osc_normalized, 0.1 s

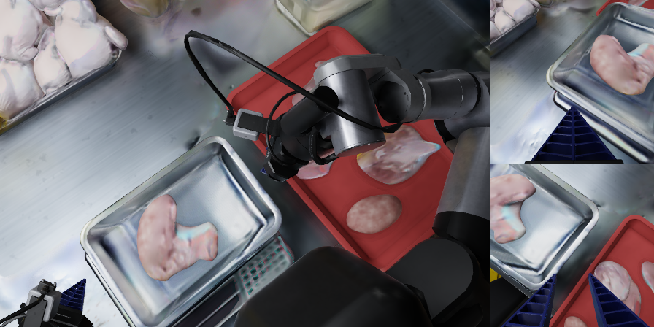R 339 -179 253, 30 26 -92, 61 -79 -3, 45. L 368 229 198, 51 -62 -59, -80 -59 -7, 0. Camera 141 23 1026, 26 -20 -94, -61 -79 0

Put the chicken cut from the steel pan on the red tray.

[-0.014, 0.027, -0.004, -0.009, 0.000, 0.016, 0.14, 0.007, -0.016, 0.007, 0.006, 0.002, -0.025, 1.00]
